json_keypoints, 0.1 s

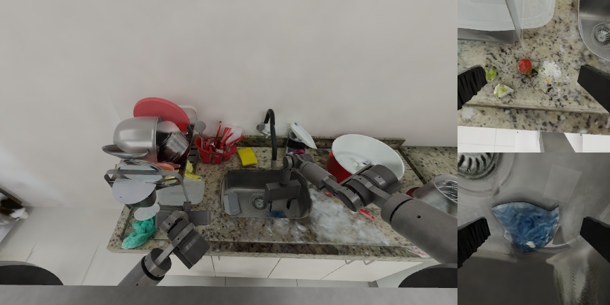R 562 -263 -132, -25 -1 -97, 18 -98 -4, 95. L 398 149 111, 45 2 -89, 5 -100 0, 96. Base. Camera 62 1 844, 68 0 -74, 1 -100 0
{"right": {"points": [591.7, -261.6, -16.0, 551.1, -206.1, -130.0, 572.4, -319.5, -134.4]}, "left": {"points": [343.6, 146.6, 217.7, 400.6, 91.3, 110.7, 394.4, 207.1, 110.4]}, "base": [0.0, 0.0, 0.000]}

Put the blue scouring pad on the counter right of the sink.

{"right": {"points": [585.8, -258.7, -23.5, 551.2, -202.3, -139.2, 572.1, -316.3, -143.0]}, "left": {"points": [343.7, 146.0, 216.4, 400.7, 90.9, 109.5, 395.0, 205.7, 109.1]}}
